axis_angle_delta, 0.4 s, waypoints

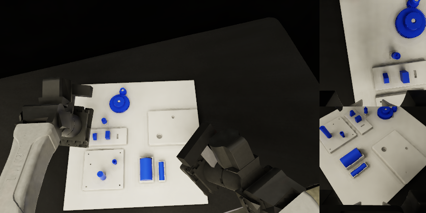R 265 -139 93, 52 38 -77, 58 -81 0, 39. L 439 139 54, 28 -11 -95, -38 -93 -1, 35. Camera 146 -5 777, 42 -12 -90, -29 -96 0

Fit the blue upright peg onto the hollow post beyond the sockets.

right position: 0.0 0.0 0.0; gripper: 3.9
left position: -0.3 7.7 3.8; rotation: -0.25 -0.22 -0.94 36.8; gripper: 3.4
